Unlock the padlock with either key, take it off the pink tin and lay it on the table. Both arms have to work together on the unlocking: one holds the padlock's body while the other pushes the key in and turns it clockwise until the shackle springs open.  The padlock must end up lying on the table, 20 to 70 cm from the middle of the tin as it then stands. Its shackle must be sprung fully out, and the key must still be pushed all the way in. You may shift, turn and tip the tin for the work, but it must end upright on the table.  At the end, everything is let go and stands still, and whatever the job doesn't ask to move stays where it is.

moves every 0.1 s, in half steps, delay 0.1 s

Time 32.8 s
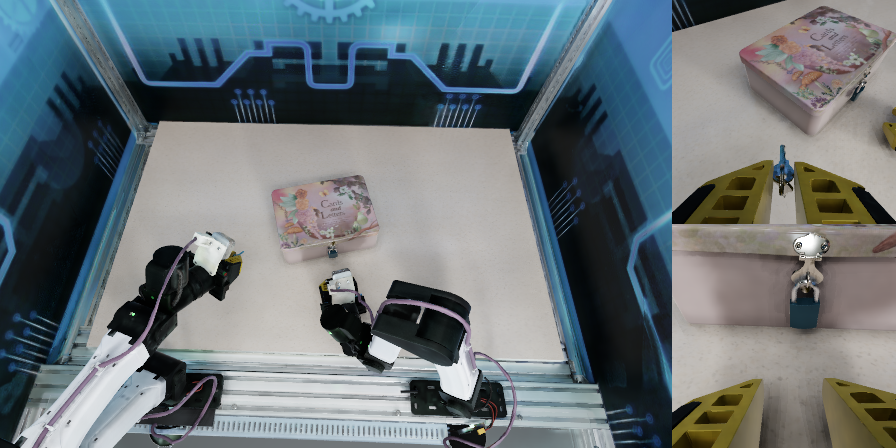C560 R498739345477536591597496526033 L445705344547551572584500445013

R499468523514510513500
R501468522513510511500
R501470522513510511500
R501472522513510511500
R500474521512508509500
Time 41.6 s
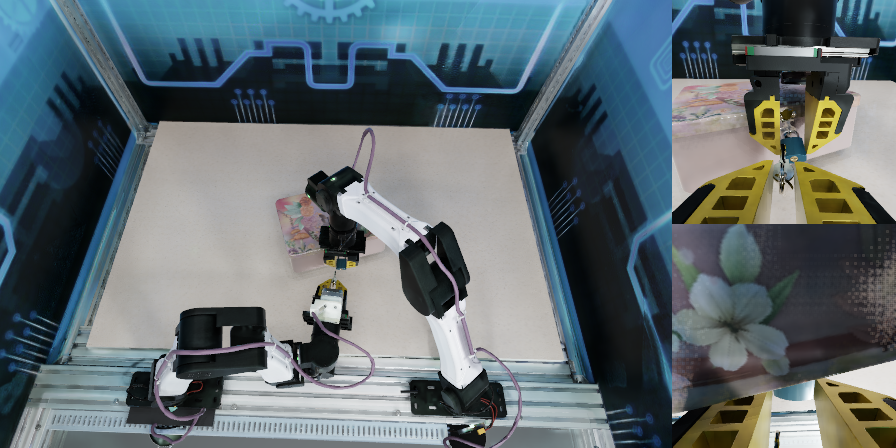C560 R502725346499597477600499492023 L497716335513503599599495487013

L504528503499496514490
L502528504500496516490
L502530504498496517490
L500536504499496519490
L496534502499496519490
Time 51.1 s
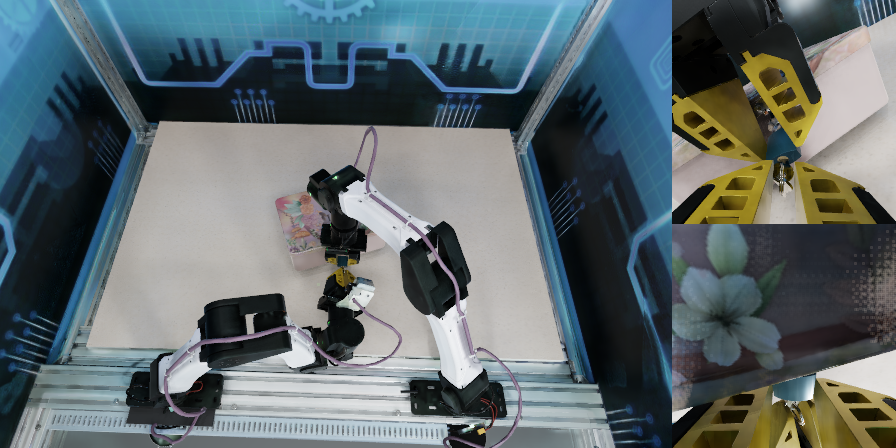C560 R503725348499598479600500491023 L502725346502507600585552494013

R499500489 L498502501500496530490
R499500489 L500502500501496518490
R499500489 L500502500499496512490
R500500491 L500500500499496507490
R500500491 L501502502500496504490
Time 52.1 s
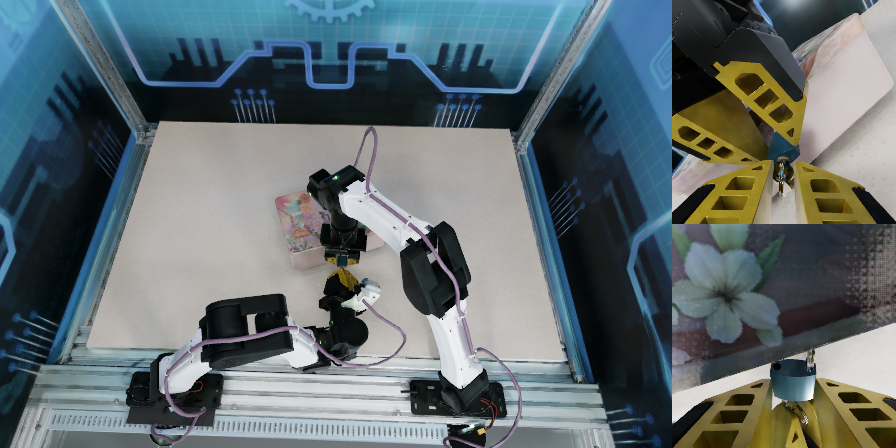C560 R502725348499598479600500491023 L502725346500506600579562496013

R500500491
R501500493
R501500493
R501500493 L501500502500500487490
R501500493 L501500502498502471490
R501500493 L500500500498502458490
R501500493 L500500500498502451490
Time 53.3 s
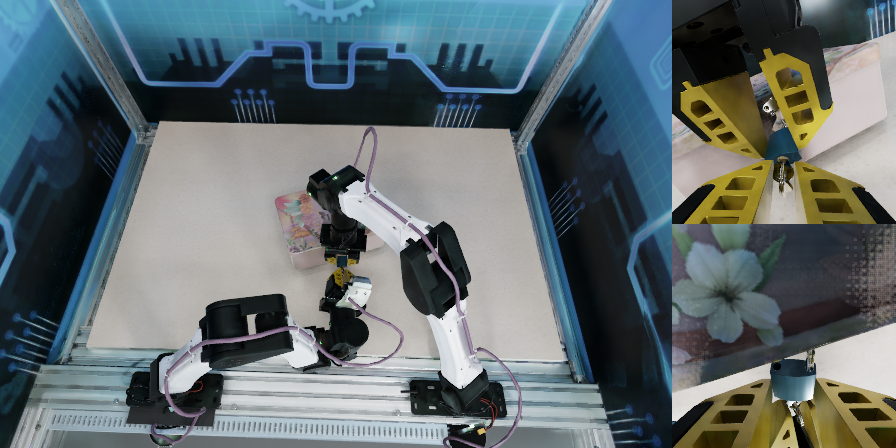C560 R502725348499598479600500491023 L502725345500506600596529499013

R501500493 L497500499498508442490
R501500493 L497500499498510442490
R502500495 L497498499500510441490
R502500495 L497498499498510455490
R502500495 L498498501499508469490
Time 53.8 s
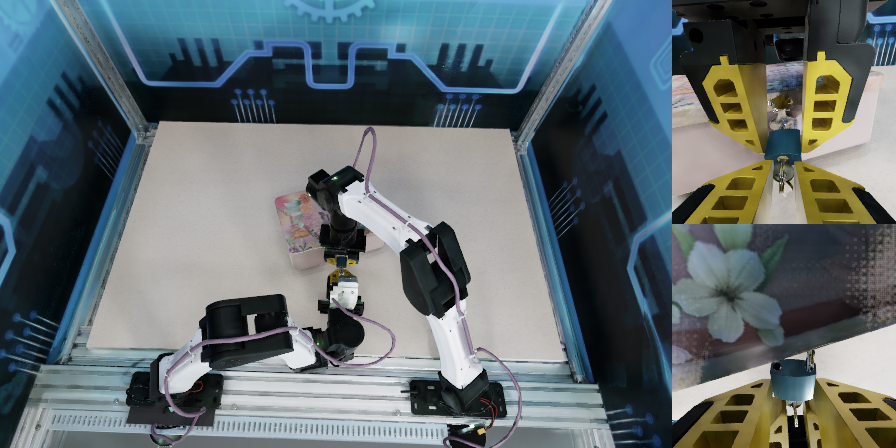C560 R502725348498598479600500492023 L501725345502506600600500498013

R504500495 L500498500498508480490
R504500495 L500498500499508485490
R503500496 L498498501500508487490
R503500496 L498498501499508489490
R504500495 L498498501500508491490
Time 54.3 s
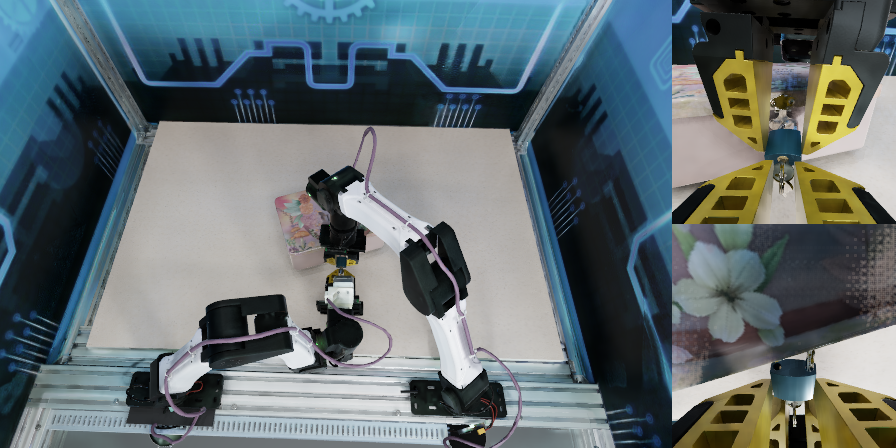C560 R502725348498598479600500492023 L501725345502506600600494498013

R504500495 L498498501500508491490
R504500495 L501498502499506494490
R504500498
R504500498
R504500498
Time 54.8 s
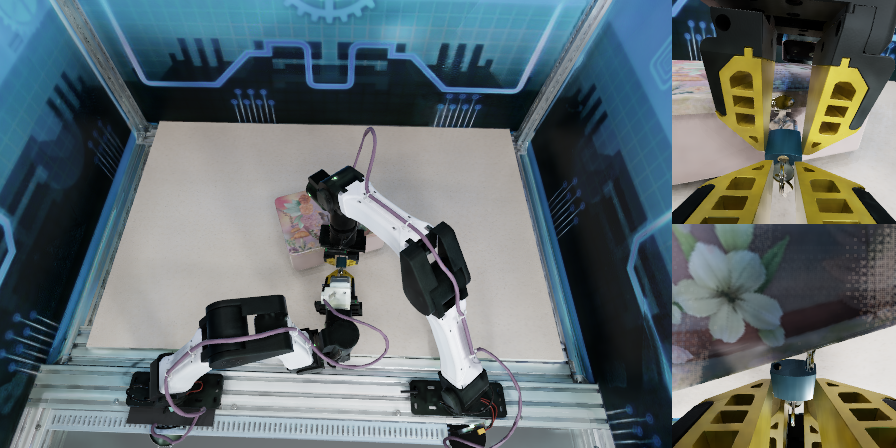C560 R502725348498598479600500492023 L501725345505505600599489496013

R504500498
R503500501 L500500504
R499498503 L500500504
L500500504
L500500504
L500500504500502504514
L500500504
L500500504500502504496
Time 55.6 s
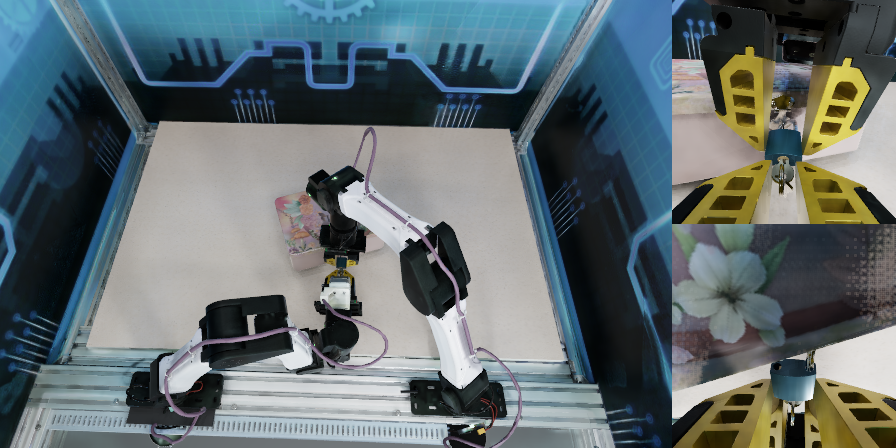C560 R502724346498597477600500492023 L501725345506506600599489495025

R498504513 L499498503499500503487
R499506512 L496498502500498504493
R499508512 L496498500
R499508512 L496498500
R499508512 L496498500
R500508509 L496498500
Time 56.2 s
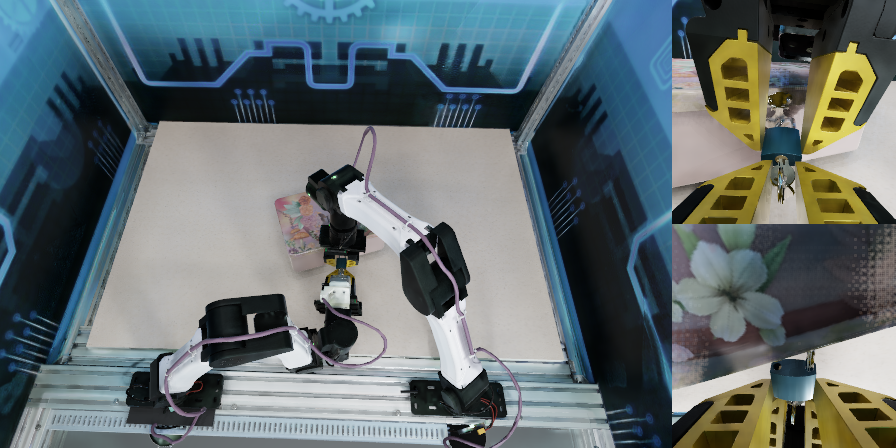C560 R502723347498597477600500492023 L501725345507506600599489494013

R500506509
R500506509
R500506509
R502506508
R502506508 L499496498500498500519
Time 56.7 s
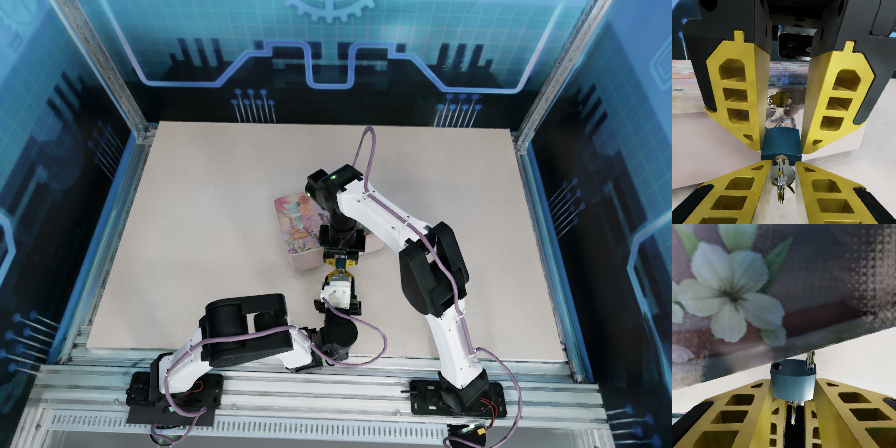C560 R502724347498597477600500492023 L501725346507506600599491494013

R501504506 L499496498499498498519
R501504506 L499496498501498497510
R501504511 L504494495
R504504516507500501490 L504494495502500495500
R504506516507500501490 L504494495501500493500
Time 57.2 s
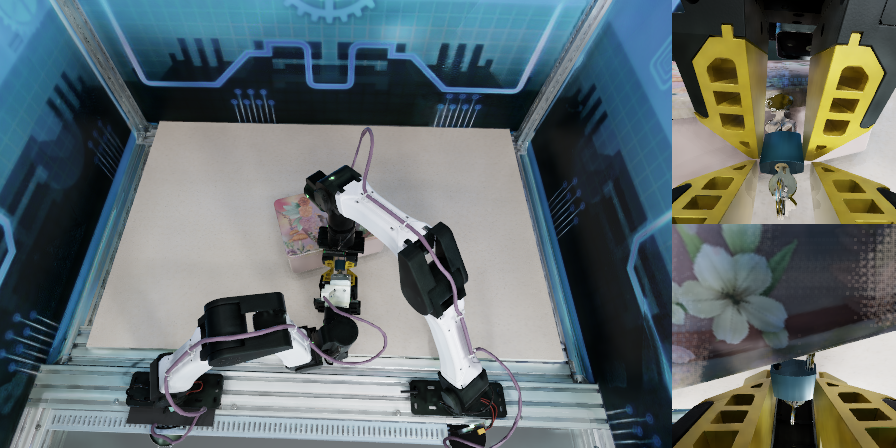C560 R501724345498597475600500492023 L501726346506507600600493494031

R504506516507502501490 L504494495501500493500
R504504516507500501490 L504494495
R504506516507500501490 L504494495
R503504514507500501490 L503494496
R502504512505500502490 L502494499
R501502511505500502490 L502492499502498495500
R501500511505500502490 L500490500501498493500
R501498511 L500490500502498492500
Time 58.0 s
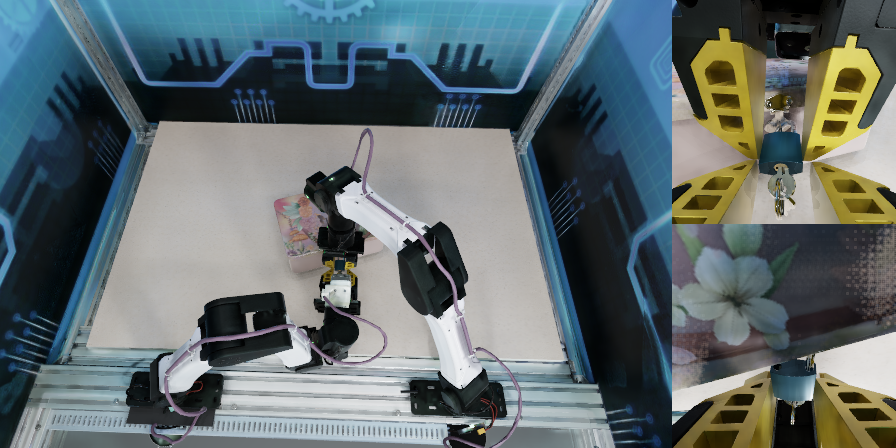C560 R501724346498597475600500492023 L501726346506507600600494494031

R500496509 L500490500503498494500
R502496508 L500490500
R502496508 L500490500
R503496505 L500492500
R503498505 L500494500
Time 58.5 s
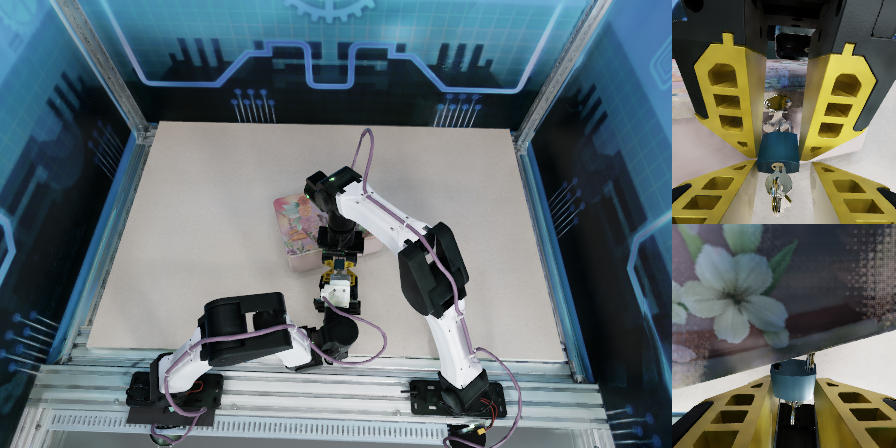C560 R501724346497597476600501492023 L501726346506507600600492494031

R503500505 L500496500
R504502503
R504502503
R504504503
R504504503
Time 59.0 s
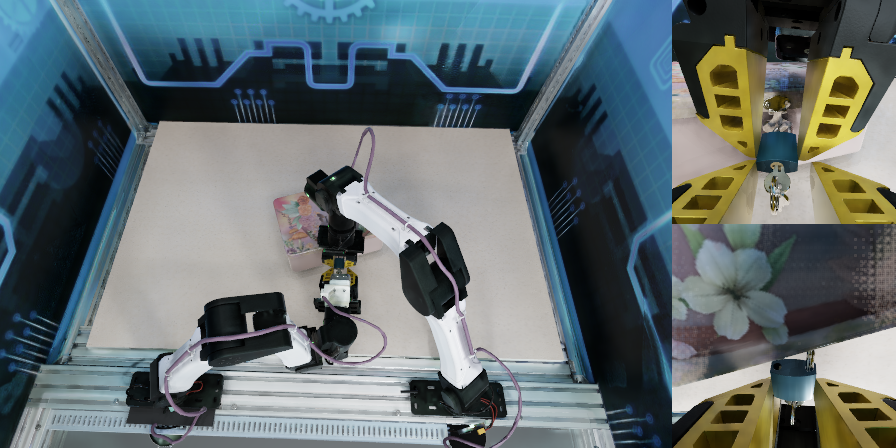C560 R501724346497597477600502492023 L501725346506506600599492494031

R503504501
R503504501
R503504501
R503504501
R503504501 L497500486
R503504501 L494500469
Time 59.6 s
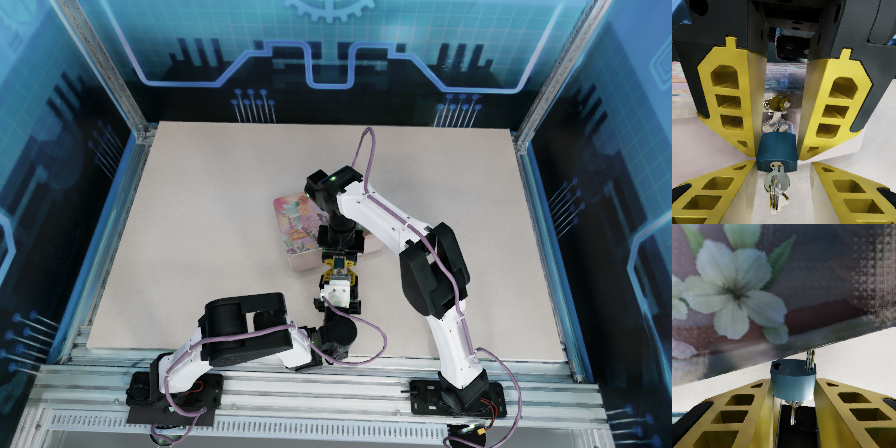C560 R501724347497597477600502492023 L501725346506506600599491494031

R503504501 L483492459496502502500
L472492456492508511500
R492498489 L449486464486518524500
R490498485495498503490 L432494471481526540500
R491498487495498503490 L441514480480528547500
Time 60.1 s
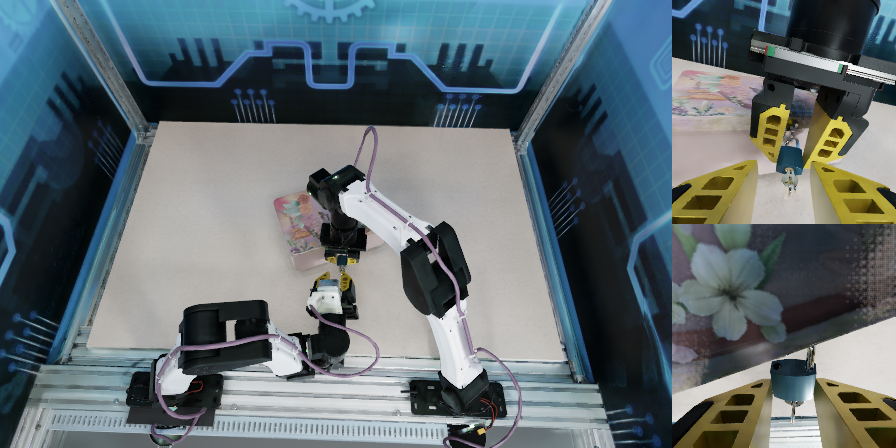C560 R502724349499598480600500491023 L494712339505504600597477496031

R492498489 L446526484474536553500
R494498489 L445538487471542559500
R494498489 L444546485470542562500
R496506488510498501490 L445556496465544562500
R498514488525496500490 L452574503459548568500
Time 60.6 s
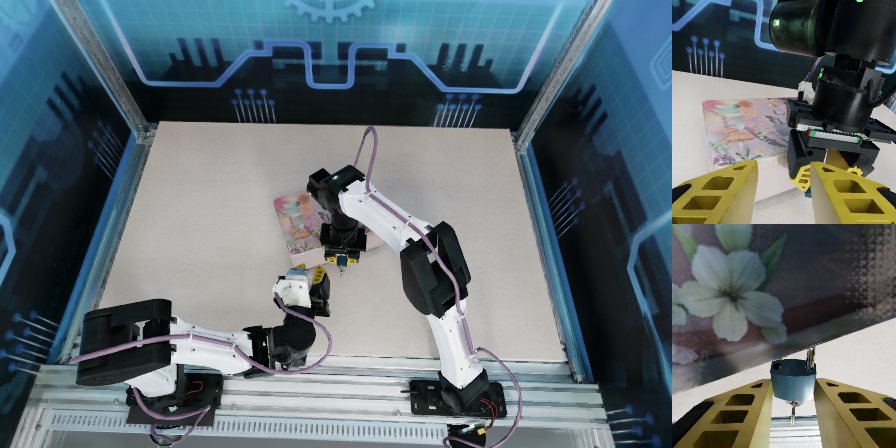C560 R502725348499598479600500492023 L485700338517508598597479485031

R498518488539498504490 L455596513452550571500
R493500499554504512490 L465610515448554572500
R491502512559510520490 L475626513443558572500
R486504524562514526490 L483628507440560569500
R480502529560520531490 L489612501438562561500
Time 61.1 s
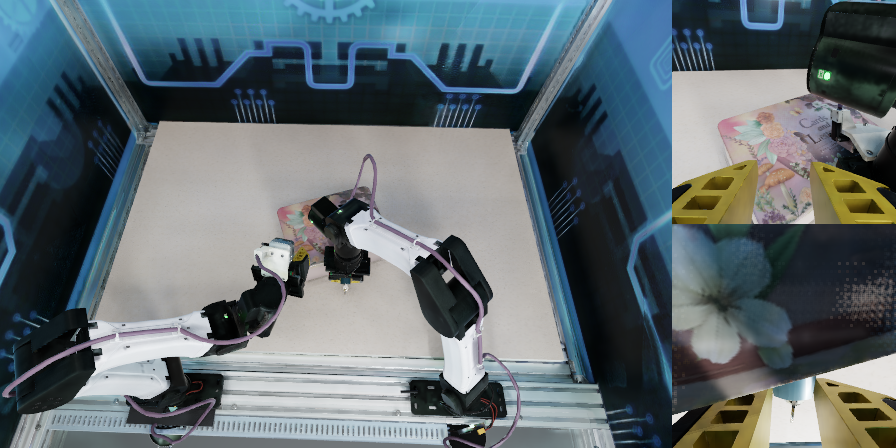C560 R505733340497600494600502495023 L476699348529527592596492472031

R474500532558522535490 L491598496438562554500
R472494533552526538490 L486596492435562549500
R471488534548530538490 L485598485434562545500
R471484534543534538490 L490606481433558543500
R470480532542538539490 L497616474432556542500
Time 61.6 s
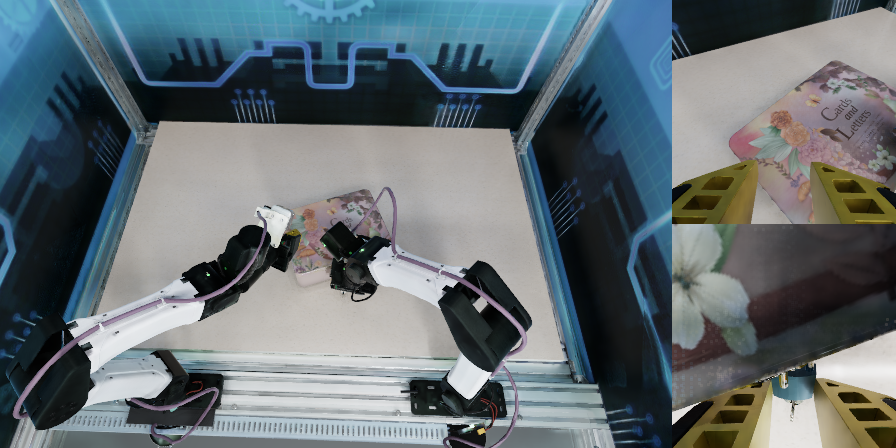C560 R504736340482596521597521487023 L472700360539549578589503454031

R472478531538538541490 L512622471437548534500
R474476528536538542490 L521618472445540528500
R476472527535536543490 L533616477452532521500
R477470524534536545490 L539610483458526516500
R477468524532534546490 L523592476464520513500
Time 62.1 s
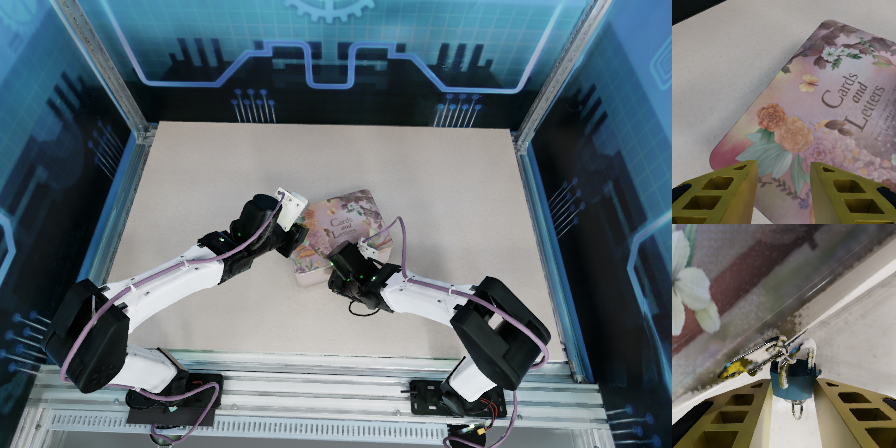C560 R501737342469585543586544475023 L478711369542566562580506440031

R478466523533534548490 L510572465468518508500
R478462523532534551490 L503562455472516506500
R480460522529532553490 L501564456473516505500
R482456521521532555490 L501572456472516506500
R484452520512534555490 L498582454472516506500
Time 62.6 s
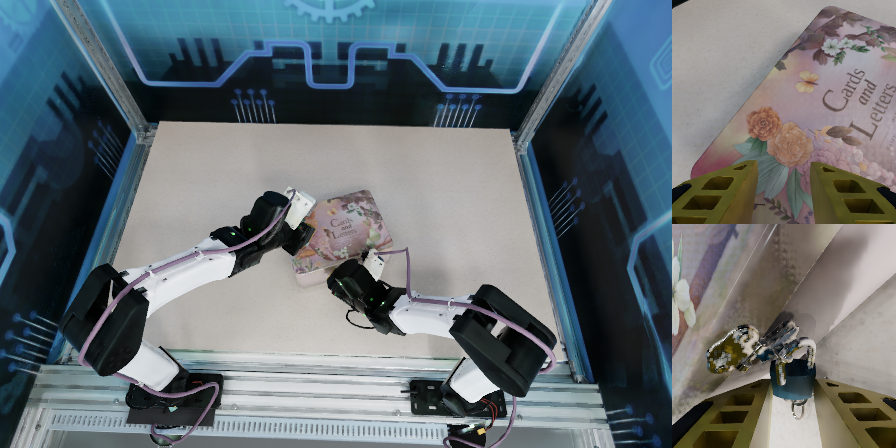C560 R499737343460570560570565470023 L479713370542566562579506439031

R484454518509526545490 L496592450468516508500
R489456517509520534490 L494598447468516508500
R494460519511514524490 L490596444467514511500
R499462523511510521490 L489592442467514511500
R503462526512508518490 L489584442467514511500
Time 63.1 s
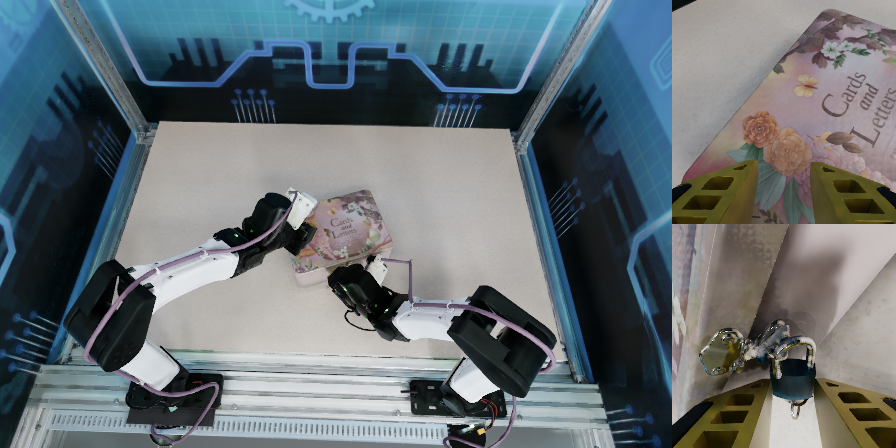C560 R499736344457566562559572464023 L480715371543565562579506439031

R506462528511508517490 L487584443467514511500
R509460529511508517490 L486586444465514512500
R514458529513508516490 L485586442465514512500
R515456528512508514490 L488578445467514511500
R517454527514506513490 L489558454473512510500
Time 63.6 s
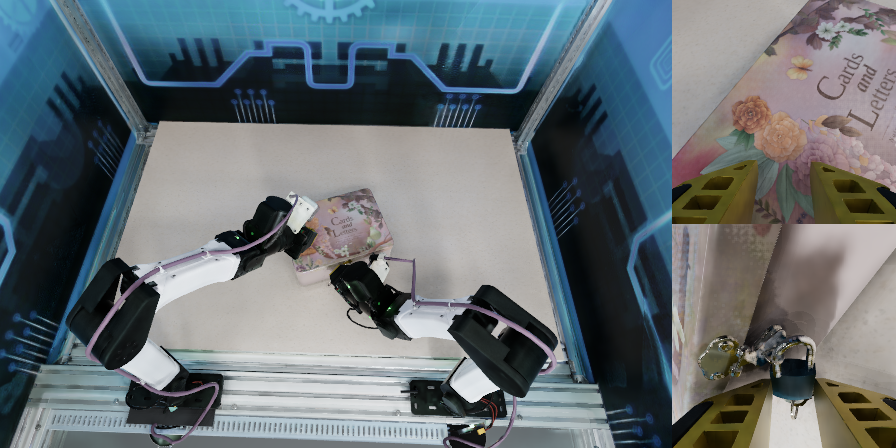C560 R500735345456565562557573463023 L480721368544569557577504437031

R516454525514506513490 L493536465479508507500
R517454523515504510490 L490534469481506508500
R516456516515504510490 L487534473482504510500
R513456511516504509490 L486532474485502510500
R513458507516504509490 L484530479487500509500
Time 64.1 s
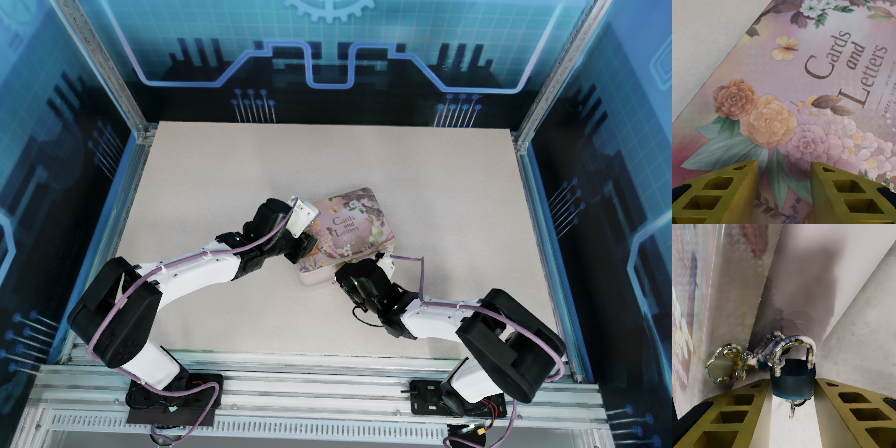C560 R503734345456565562556574462023 L481721367548570554575500434031

R512460505516506509490 L483528482488500511500
R509462509515506508490 L483528482488498511500
R507464512514506508490 L482528483488498511500
R507466517513506507490 L482528483488496511500
R507468517513506507490 L482528484488496511500
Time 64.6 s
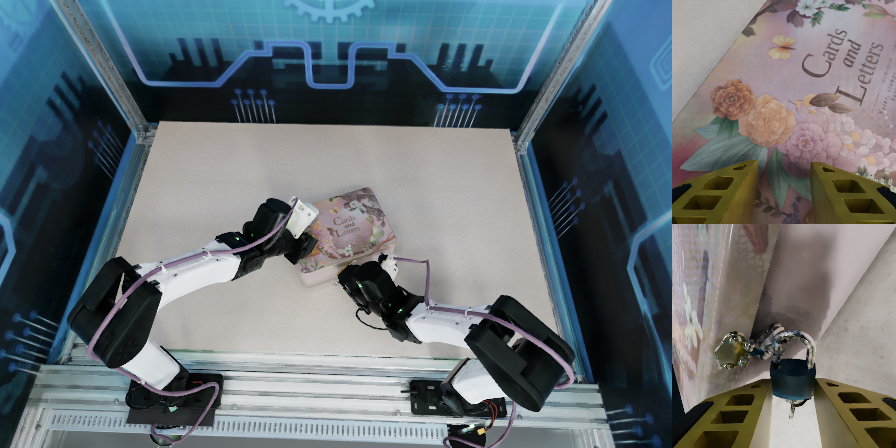C560 R504733344455564562555575463023 L482721366548570553574500433031

R503468514513506507490 L482528484490496510500
R503468514513506507490 L482528484490496510500
R503468514513506507490 L482528484490496510500
R502472517512506505490 L482528484490496510500
R500476516512506505490 L481526485490496510500
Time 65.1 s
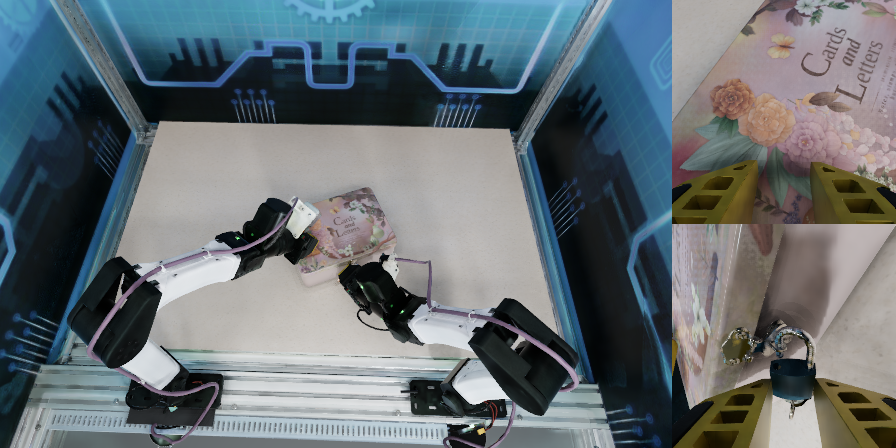C560 R505732344454563563554576464023 L482721366548570552574500432031

R500478516512506505490 L481528485490496510500
R499480514509504504490 L481528485490496510500
R496482514507502505490 L481528485490496510500
R494484510507500505490 L481528485490496510500
R493486508505500504490 L482528484490496510500
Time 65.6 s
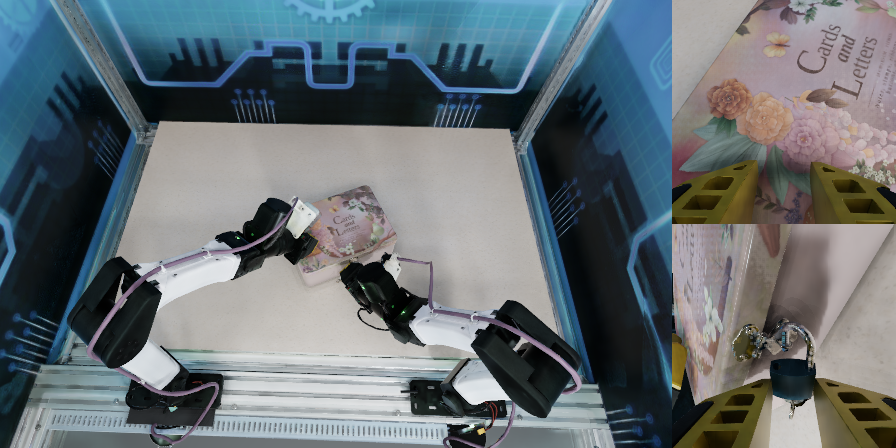C560 R506731345456561566553577464023 L482721366548570552574500432031

R492488507505498504490 L482528484489496508500
R491490505 L483526486490496507500
R490492503 L482528484490496507500
R492494502 L482528484491496509500
R494496501 L484528484491496509500
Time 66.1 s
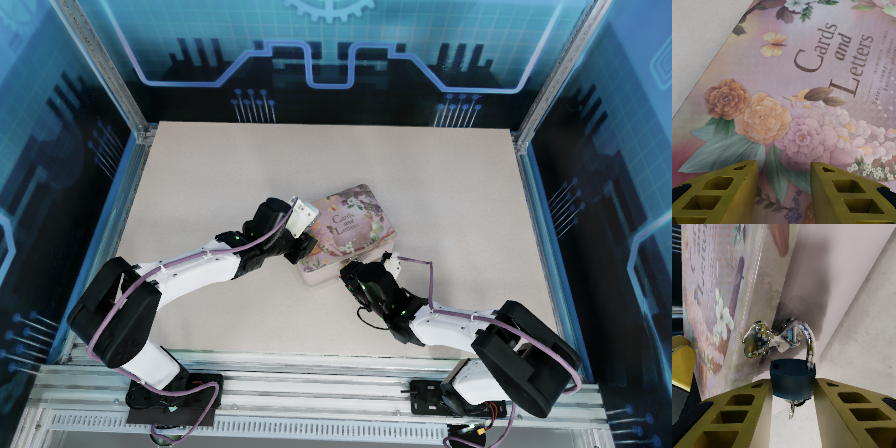C560 R505730346456559568552578466023 L481721366548571552574500433031

R495500498 L485528485490496507500
R496502497 L483526486490496507500
R498504496 L483528486490496507500
R499508494 L485526485490496507500
R501512493494498497490 L485526485490498507500
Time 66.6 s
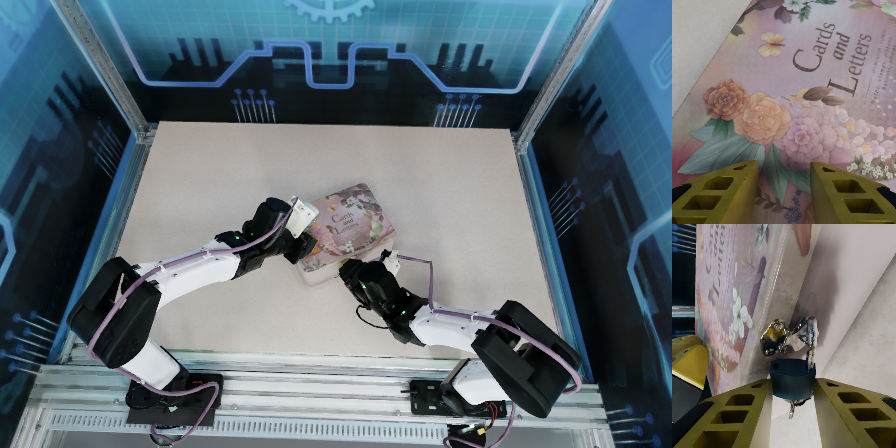C560 R504728347454556569551580468023 L481721366548571552574500433031

R501512493494500497490 L485528485490496507500
R502512495494500497490 L485526485490496507500
R501510497494500497490 L485528485490498507500
R500508500494500497490 L483530486490496507500
R499506503 L485530485490496507500
R497506504 L485530485490498507500
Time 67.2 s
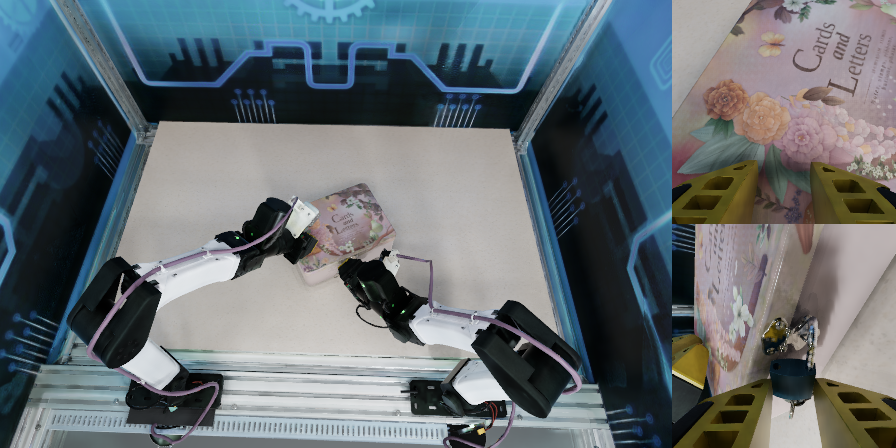C560 R504728347454557568552579468023 L481721366548571552574500433031

R499506503 L485530485490498507500
R499508503 L485530485490498507500
R504508503 L487530484490498507500
R509508504 L485530485490498507500
R514508504 L485530485490498507500
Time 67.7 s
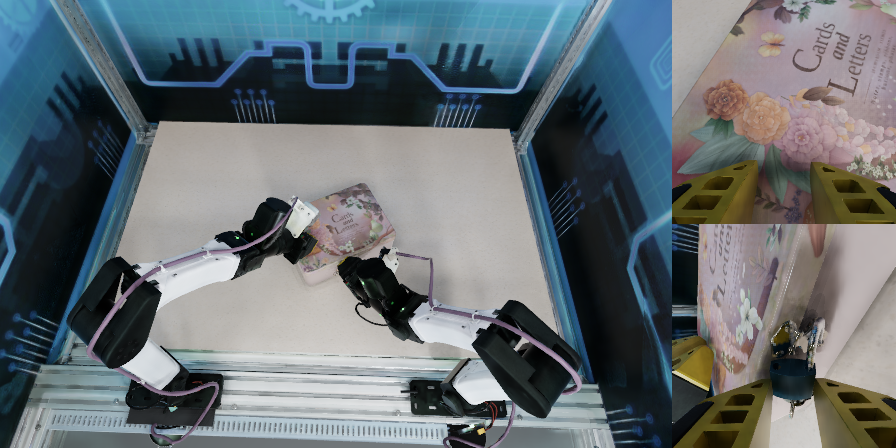C560 R504727347454557568551580468023 L481721366547571553574500433031

R516506505 L487530484490498507500
R522506506 L487530484490498507500
R524504507497504495490 L487530484490498507500
R523504508499504494490 L485530485490498507500
R523504508499506494490 L485530485490498507500
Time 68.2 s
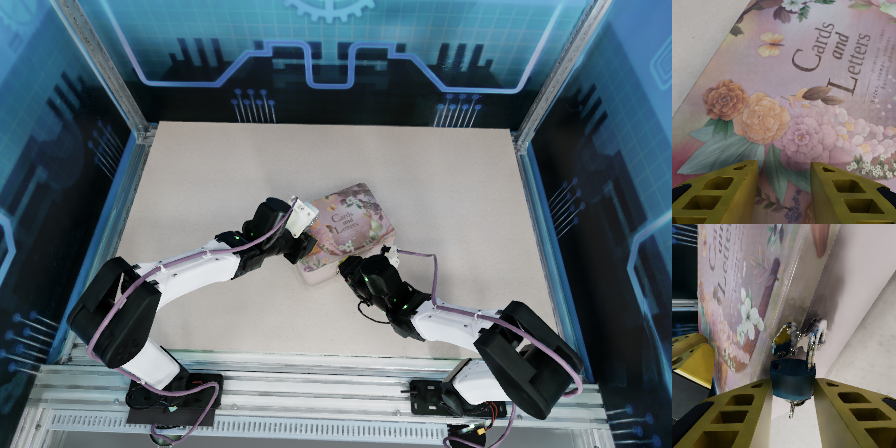C560 R504727347451558565551580468023 L481721366548571552574500433031

R523506508501508493490 L485530485491498509500
R521506509501510493490 L487530484491498509500
R521504509501510493490 L485530485491498509500
R521504509501510493490 L483530486490496507500
R521504509501510493490 L483530486490496507500
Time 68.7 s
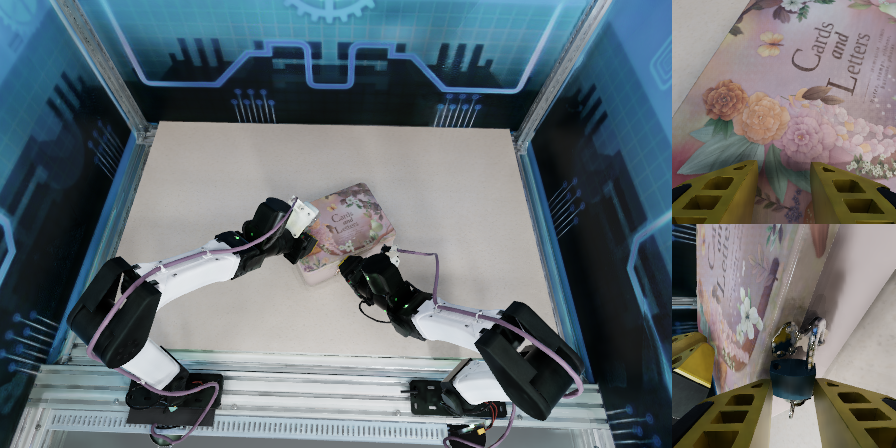C560 R504727347450558564551580468023 L481721366548571552574500433031

R521504509502510495490 L485530485491496509500
R516502509502508495490 L485530485491496509500
R509502504 L483530486491496509500
R491500496 L482530487490496507500
R485498492500492504490 L482530487490496507500
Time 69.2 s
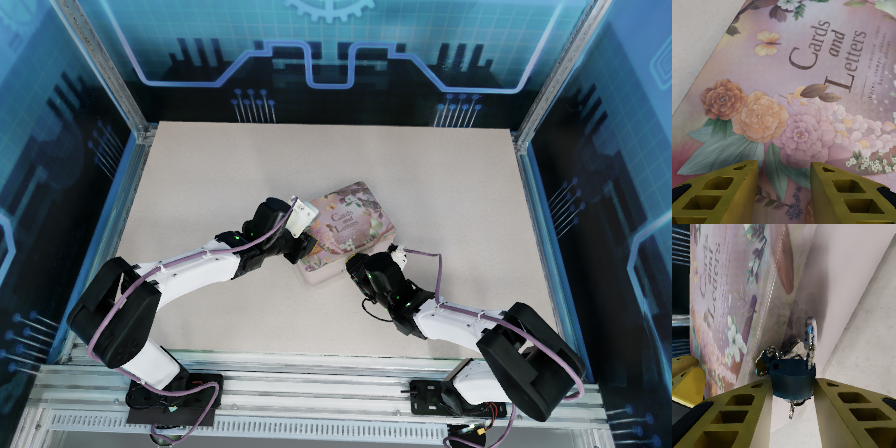C560 R509728350458560568553577464023 L481721366548571552574500433031

R482496492500492504490 L483530486490496507500
R485496492500492504490 L485530485491498509500
R485496494500494504490 L485530485491498509500
R485498494500494504490 L483530486491496509500
R488498495500494504490 L483530486491496509500
R489498497 L483530486491496509500
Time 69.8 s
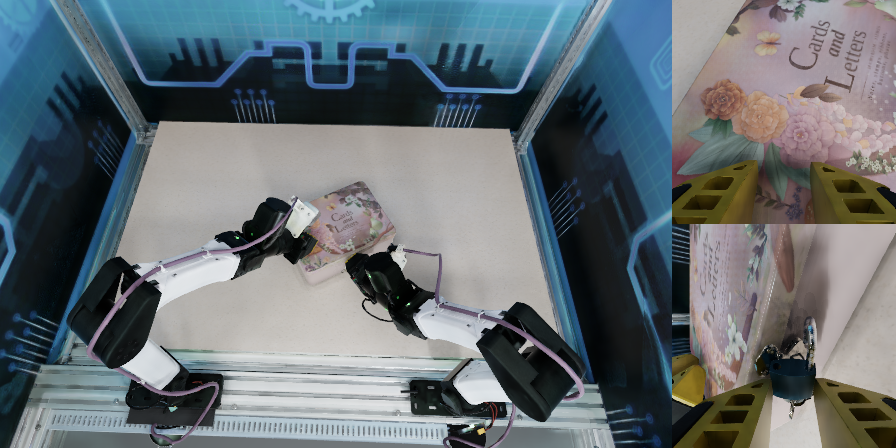C560 R508728349457560568552578465023 L481721366547571552574500433031

R492498498 L483530486490496507500
R495500498 L483530486490496507500
L483530486490496507500
L483530486491496509500
L483530486491496509500
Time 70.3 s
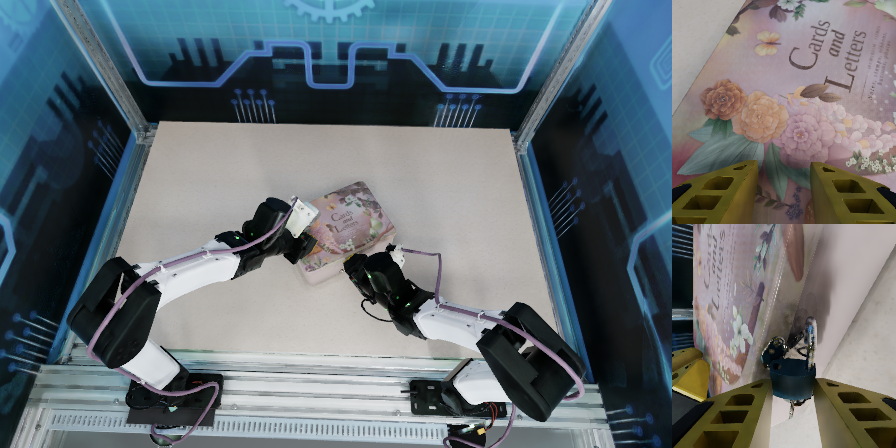C560 R507727349455559567552578466023 L481721366547571553574500433031

L483530486490496507500
L483530486490496507500
L483530486490496507500
R516492487 L486514487491496509500
R531480474 L487498489491496509500
R544478464494494494490 L485482490490496507500
R558490460485490485490 L483468493492496507500
R565520460471484472490 L468458492499492503500
R569542460462478464490 L455446493504488498500
R559536461461472462490 L436440496511482494500
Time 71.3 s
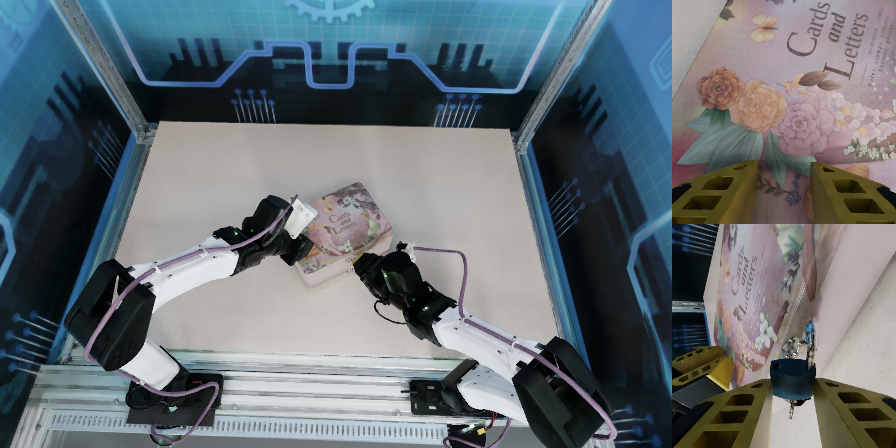C560 R513721346452559565555578469023 L478721363543577547574500433031

R551524461463470465490 L422434504518476488500
R540518460469472472490 L437430514524478485500
R543522458468474474490 L440426519527476483500
R545526457465474473490 L447408533537476480500
R544524460465478473490 L451394540542478477500
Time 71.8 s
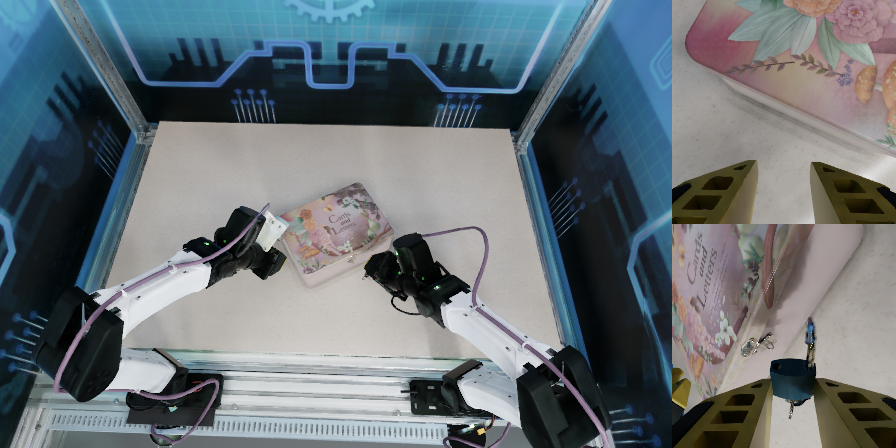C560 R520722344455574549571563470023 L460724354534584543581498441031

R543522458465476473490 L449388544547476477500
R546522455464476472490 L444392544547476477500
R549520455465478473490 L447398540545478478500
R552522453461476471490 L472404545542486482500
R556522452459474470490 L500408550542494484500
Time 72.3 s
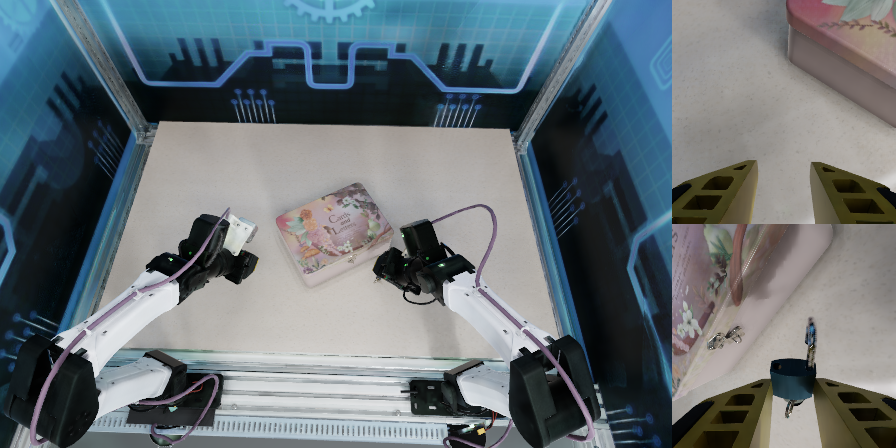C560 R527723342461586533584548475023 L444720351528580552589498455031

R560526456455470468490 L517412552540498485500
R562528459452468467490 L520412553540500485500
R562530459451468465490 L521412555542500484500
R563530461450468463490 L521412555542500484500
R567528459452468462490 L521414555540500485500
